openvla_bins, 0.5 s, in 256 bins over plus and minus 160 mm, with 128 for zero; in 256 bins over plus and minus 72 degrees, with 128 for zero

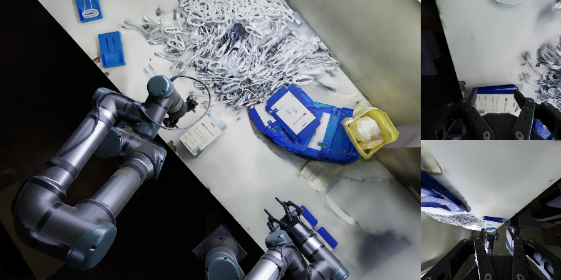R 227 241 1118, -55 -58 60, -67 74 10, 55. L -101 -85 1215, 17 23 96, 74 -67 3, 88. Camera 1283, 0 -5 -100

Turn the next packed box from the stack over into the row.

59 63 155 160 163 93 160 128 128 128 128 128 128 255
